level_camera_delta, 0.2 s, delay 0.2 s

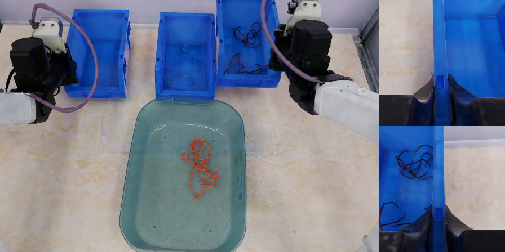R 230 575 543, -2 36 93, 100 5 0, 11. L -291 647 546, 4 37 93, 100 -4 -3, 11. Camera 725, 3 87 49, 100 -3 0

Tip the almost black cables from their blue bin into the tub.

R527467477499508478489 L501498500501500500529
